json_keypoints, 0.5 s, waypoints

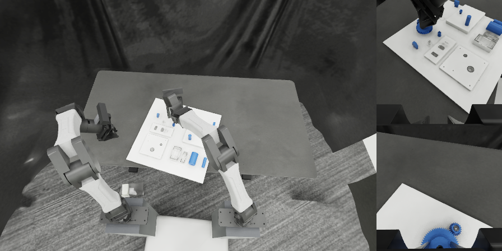R 501 62 40, 74 16 -65, 21 -98 0, 30. L 332 322 107, 29 -70 -65, -92 -39 1, 28. Camera -92 -14 961, 49 0 -87, 2 -100 1
{"right": {"points": [412.3, 42.5, 118.1, 495.6, 86.4, 39.5, 506.3, 37.4, 39.6]}, "left": {"points": [296.5, 405.8, 185.2, 309.8, 312.3, 107.4, 353.8, 331.1, 107.0]}}

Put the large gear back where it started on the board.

{"right": {"points": [402.7, -22.8, 167.2, 488.8, 10.4, 89.8, 493.8, -9.0, 89.6]}, "left": {"points": [296.3, 405.7, 185.3, 310.0, 312.3, 107.5, 353.6, 331.0, 107.2]}}
